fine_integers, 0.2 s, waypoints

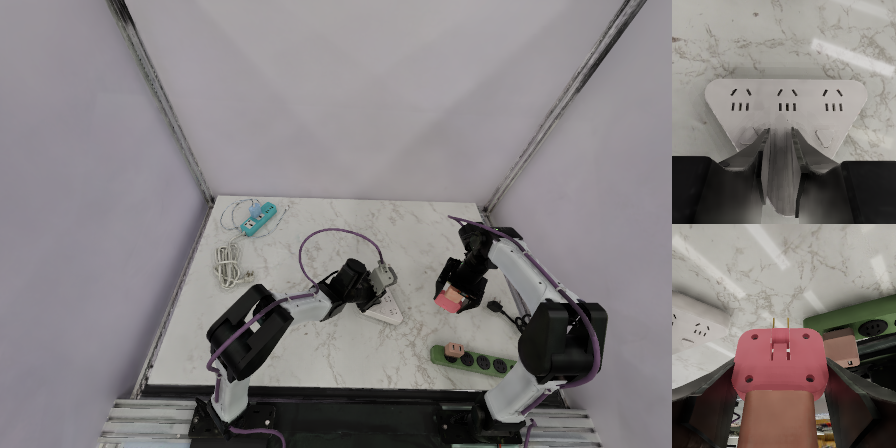R 286 -262 124, -8 9 -99, -57 -82 -3, 65. L 318 -71 60, 29 -79 -54, -93 -36 3, 16. Camera -41 72 876, 62 -1 -79, 2 -100 3
28598,-26222,12413,-29364,9135,1603,6476,31793,-7084,5976,19457,-13194,10422,1626

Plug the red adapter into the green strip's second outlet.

25038,-32264,12456,-30868,4788,451,2414,32348,-7297,7560,19180,-13216,10889,1623
